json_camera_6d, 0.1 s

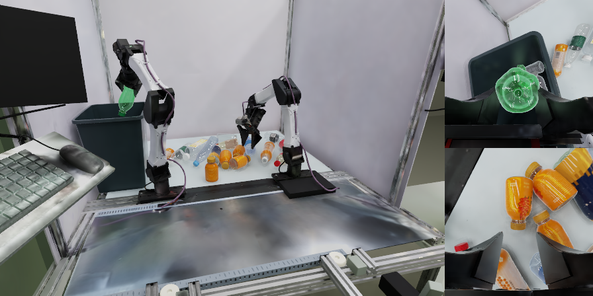R 136 -17 1383, -45 88 -16, -71 -24 66, 61. L -421 -260 1169, -22 23 95, 92 36 12, 54. Camera 608, -2 -93 -37
{"right": {"position": [0.136, -0.017, 1.383], "rotation": [-0.543, -0.415, -0.730, -0.708, -0.242, 0.664], "gripper": 0.061}, "left": {"position": [-0.421, -0.260, 1.169], "rotation": [0.311, -0.903, 0.296, 0.925, 0.359, 0.124], "gripper": 0.054}}

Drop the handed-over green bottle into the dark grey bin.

{"right": {"position": [0.136, -0.017, 1.383], "rotation": [-0.543, -0.415, -0.730, -0.708, -0.241, 0.664], "gripper": 0.061}, "left": {"position": [-0.443, -0.226, 1.176], "rotation": [0.238, -0.882, 0.407, 0.943, 0.310, 0.120], "gripper": 0.014}}
